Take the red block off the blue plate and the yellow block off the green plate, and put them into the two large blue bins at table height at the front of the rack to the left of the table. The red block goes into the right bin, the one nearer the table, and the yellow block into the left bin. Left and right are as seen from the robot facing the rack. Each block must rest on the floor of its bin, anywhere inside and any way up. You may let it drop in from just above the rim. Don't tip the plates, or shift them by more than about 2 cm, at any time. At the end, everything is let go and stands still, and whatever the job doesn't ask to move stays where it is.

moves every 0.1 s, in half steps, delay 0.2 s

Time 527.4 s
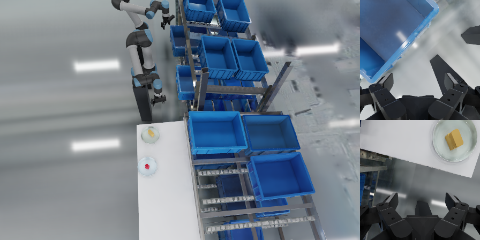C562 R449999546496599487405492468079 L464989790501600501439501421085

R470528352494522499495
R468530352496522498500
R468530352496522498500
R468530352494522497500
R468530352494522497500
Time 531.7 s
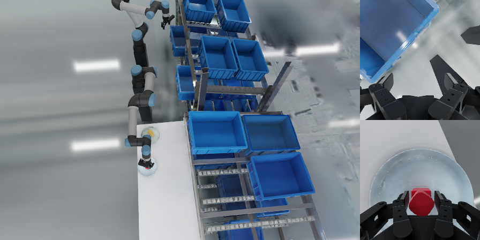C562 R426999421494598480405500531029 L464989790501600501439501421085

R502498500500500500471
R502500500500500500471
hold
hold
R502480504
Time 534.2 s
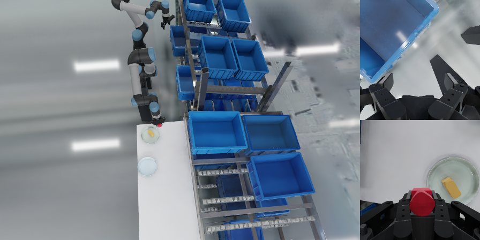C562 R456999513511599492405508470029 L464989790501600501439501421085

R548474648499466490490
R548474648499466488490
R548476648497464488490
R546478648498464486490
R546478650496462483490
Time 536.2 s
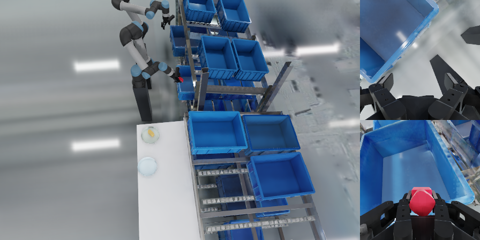C562 R507999635561579507489516402029 L464989790501600501439501421085

R540546521
R521524510
R510510503
R500500500
hold
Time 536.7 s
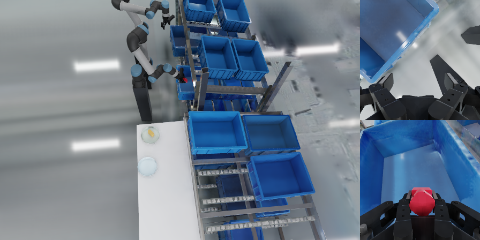C562 R514999639561579507490516402029 L464989790501600501439501421085

hold
R500498500500498500540
R500498500500498500540
R500498500500500500540
R500498498500500500535
R500498498500500500524
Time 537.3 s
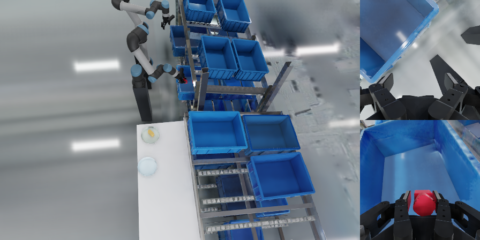C562 R514999639561579507491516402049 L464989790501600501439501421085

R500498500500500500512
hold
hold
hold
hold
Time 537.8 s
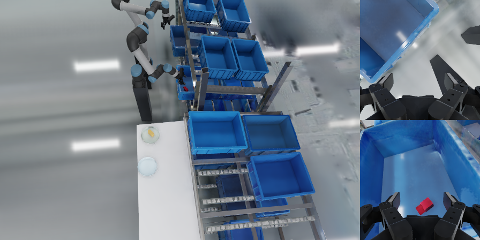C562 R514999639561579507490516402072 L464989790501600501439501421085

R485486494
R471470489
R448448476500500504500
R437440469501502506500
R417430449501504508500
R411428434503508510500
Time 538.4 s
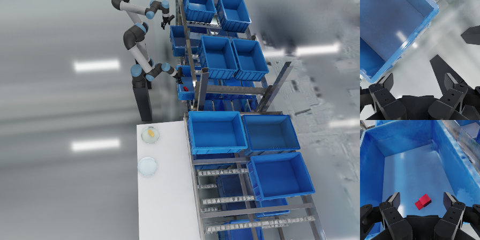C562 R507999636559580507490516402072 L464989790501600501439501421085

R403434409504510515500
R405444397506514519500
R411464381508518523500
R417476374507520525500
R424496365507522525500
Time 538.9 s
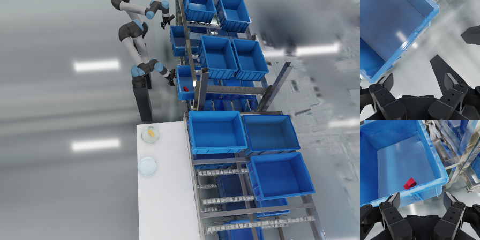C562 R486999617550587506479518404072 L464989790501600501439501421085

R429506361507524527500
R433518360507524527500
R435520360507524527500
R433522360506522523500
R435524360504522523500
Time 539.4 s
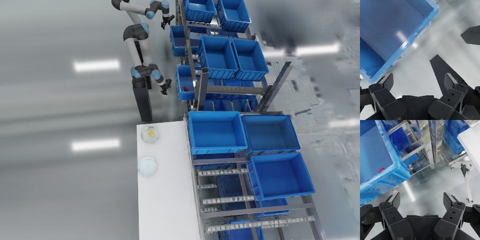C562 R470999587532595504459517410072 L464989790501600501439501421085

R435526362502520520500
R435530362502520520500
R435530362502518518500
R435532360502518516500
R435534362500516514500
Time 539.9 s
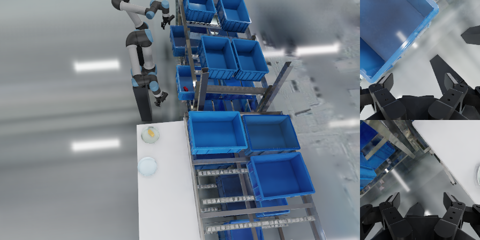C562 R456999556517599501444511418072 L464989790501600501439501421085

R435536362501514512500
R435542364501512512500
R437544364501512512500
R438554370501512512500
R441558375499512510500
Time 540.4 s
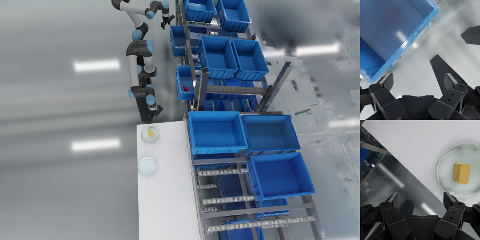C562 R442999525507600501435505424072 L464989790501600501439501421085

R451568398499510508500
R461570417499508506500
R475568451502504504500
R483564470
R493540489
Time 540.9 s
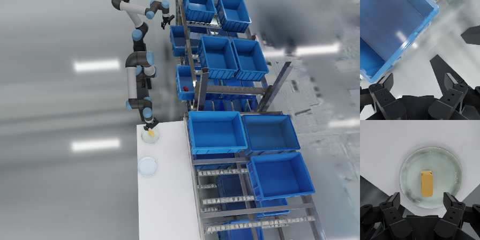C562 R432999504501600500430500429072 L464989790501600501439501421085

R494522495
R496506500
R496506500
R498506500
R498506500
R498504500
hold
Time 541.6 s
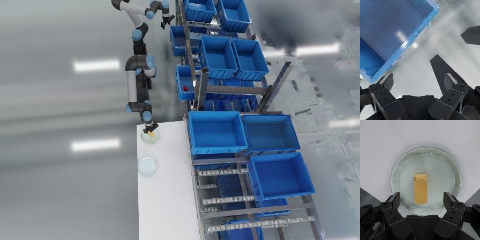C562 R432999503501600500430500429072 L464989790501600501439501421085

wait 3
R498518504
R497536506500498502500
R495560509500496502500
R495572509500494502500
R497576510
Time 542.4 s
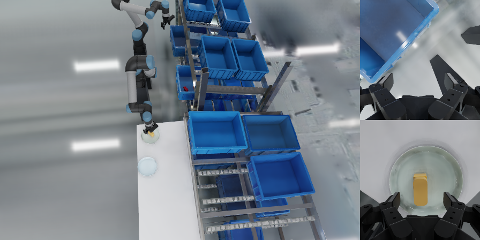C562 R431999503500600500430500429072 L464989790500600501439501421085

R499570508
R500554504500498500487
R500544504500498500487
R500522502500498500460
R500508504502498500460
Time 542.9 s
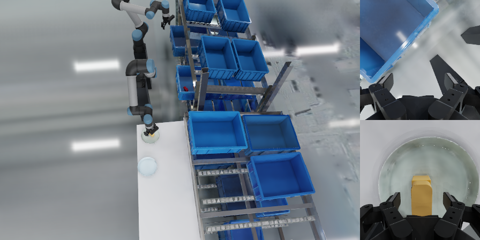C562 R430999504500600499432499427059 L464989790500600501439501421085

R500498502502500500460
R500498502500500500460
R500498500500500500471
R500498500500498500471
R500498500500500500471
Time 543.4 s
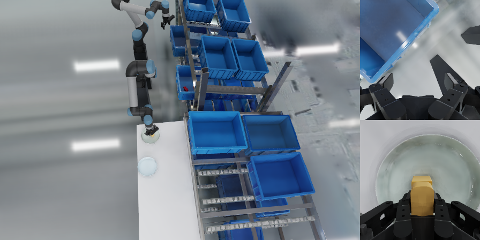C562 R430999505499600500432500427029 L464989790500600501439501421085

hold
hold
R502478502
R502456504
R508424515
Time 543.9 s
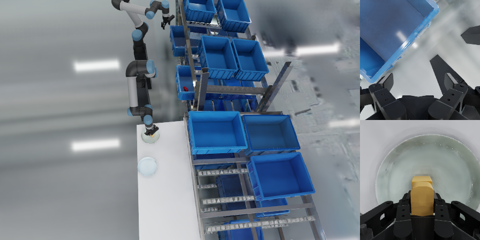C562 R430999505499600500432500427029 L464989790500600501439501421085

R513408526500498500490
R526392553500494500490
R536388574498492500490
R549394600498492500490
R554404613498492500490
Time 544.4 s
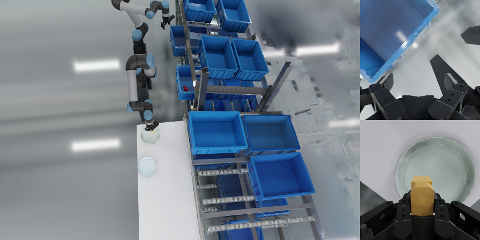C562 R434999513499600501434500425029 L464989790500600501439501421085

R560422627500490500490
R562430632500490500490
R563444638500490500490
R563448638498490500490
R563458642498490500490 L500500504
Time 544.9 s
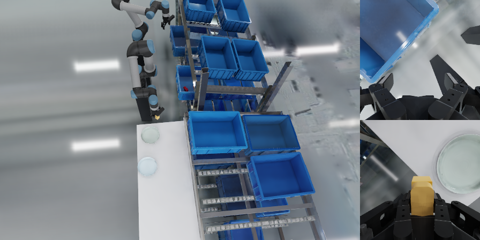C562 R446999540499600501439500421029 L464989790500600501439501421085

R563460642500490500490 L499500510500496500500
R560466646500490498490 L500500522500492500500
R558466645500488498490 L498500532500488500500
R556470649500488498490 L497500546500484500500
R552470649500488500490 L494498552500482500500
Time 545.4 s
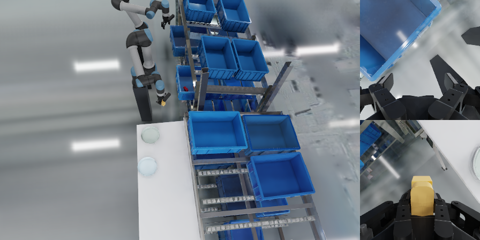C562 R459999572500600500446500416029 L464990793500600501442501418085

R548474652500490498490 L491498563500478500500
R544474652498490498490 L490498569500476500500
R537476655500490496490 L485498579500472498500
R535476655500488496490 L481498580500472498500
R529478656500488496490 L474496586500470498500
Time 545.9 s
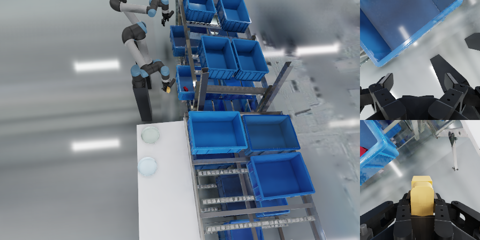C562 R470999605501600500453500412029 L461990807500600501457501410085

R527480656500490496490 L470498587500468500500
R521482659500490496490 L464498591500466500500
R517484659500490496490 L460498590498466500500
R510486660498488496490 L452496587498468498500
R506486660500490496490 L450496585500468498500
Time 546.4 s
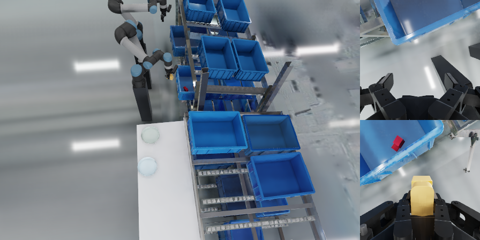C562 R475999640504600501460502408029 L454990827500600501480501402085

R502488661500490496490 L445496580500468498500
R501488659501490494490 L443498578500466500500
R499490659499488494490 L440496572500468500500
R497490659499488492490 L440496568500470500500
R497492659501488492490 L439496560500472498500
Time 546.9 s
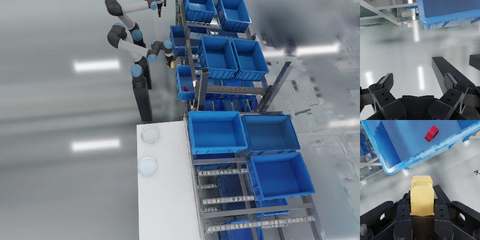C562 R476999675507600501468503405029 L441990844500600500506500400085

R497492659501490490490 L441496556500472498500
R499492659501490488490 L447496546500476498500
R498492661499490488490 L449498541500478500500
R498494661500490486490 L458498532500482500500
R498494661500490484490 L465498526500484500500
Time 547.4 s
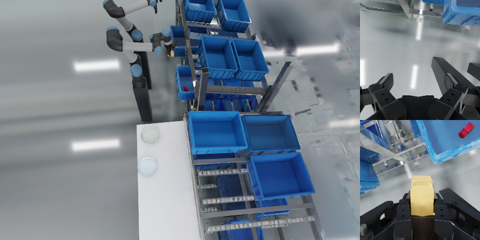C562 R475997710515599502476505403029 L428990856500600500525500403085

R498496661502490480490 L476496519500490500500
R499498659503488476490 L484496514500494500500
R499500659501488472490 L493496507
R498502661502490468490 L498498504
R506510660502490464490
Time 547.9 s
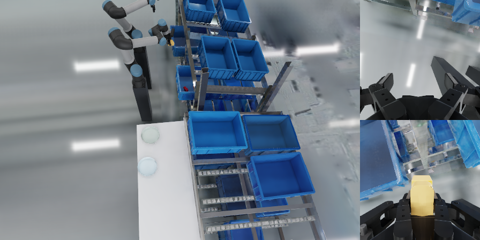C562 R475997746530595504486509401029 L423990860500600500533500406085

R513520658502490462490
R532544646502492466490
R545560636501494470490
R562580610500496478490
R568588592500496482490
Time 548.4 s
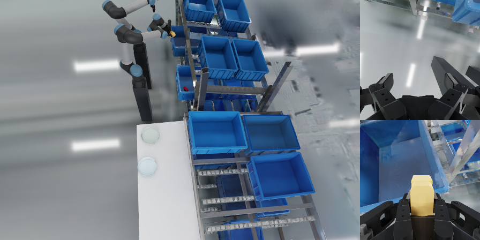C562 R480999779554584508495513401029 L423990860500600500533500406085

R569586564499496490490
R563578547501498494490
R547558527
R538548520
R521526512
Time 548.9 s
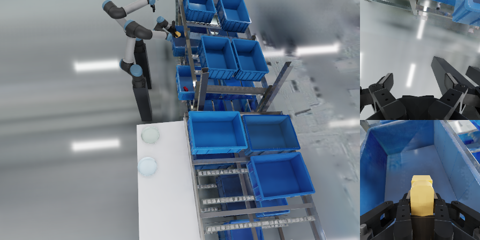C562 R495999793561579509498513401029 L423990860500600500533500406085

R509512507
hold
hold
hold
R500500502500498500540
R500500502500498500540
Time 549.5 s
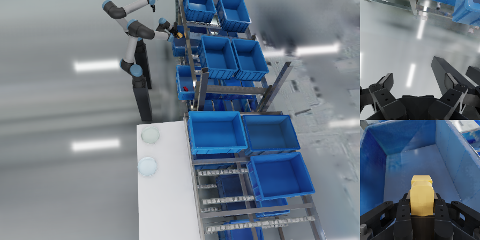C562 R497999794561579509498513401029 L423990860500600500533500406085

R492490499500500500540
R484482496500500502535
R471466493500500504524
R463456492500500504512
R449442490500500504500
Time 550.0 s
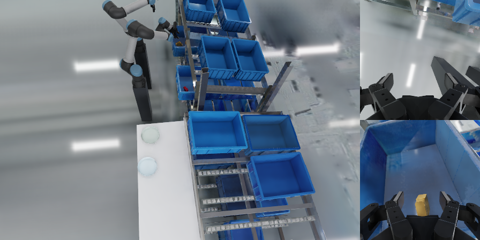C562 R495999794560580509498513401071 L423990860500600500533500406085

R443434490499500506500
R441432487499498506500
R445434488499500506500
R455446491
R462454494500500504500
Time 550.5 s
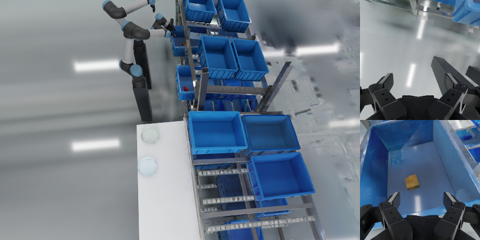C562 R484999791556582508498512401072 L423990860500600500533500406085

R478474498
R490486499
R496494502
R498496502
R498496500
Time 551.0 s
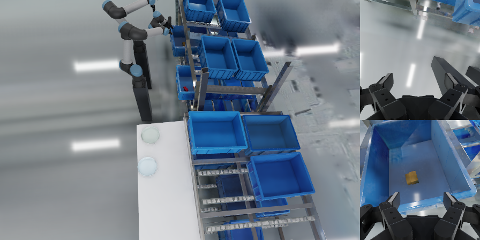C562 R480999790555583508497511401072 L423990860500600500533500406085

R498496500
R498496500
hold
hold
hold
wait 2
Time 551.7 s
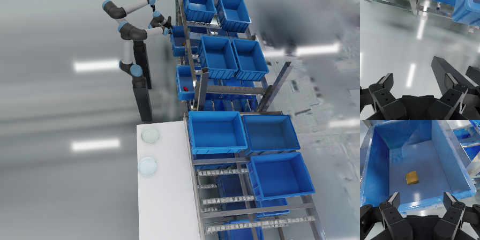C562 R480999790555583508497511401072 L423990860500600500533500406085

hold
hold
hold
hold
hold
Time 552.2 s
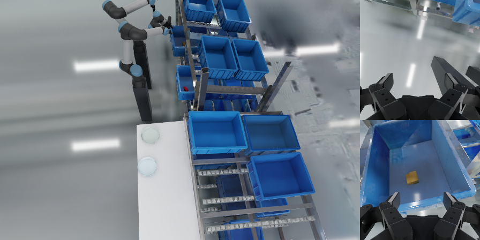C562 R479999790555583508497511401072 L423990860500600500533500406085

hold
hold
hold
hold
hold
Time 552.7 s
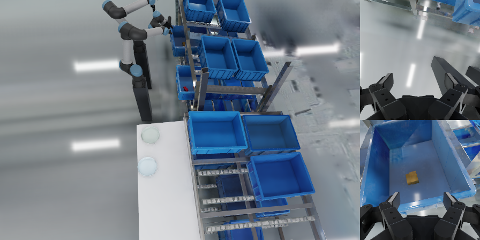C562 R479999790555583508497511401072 L423990860500600500533500406085

done
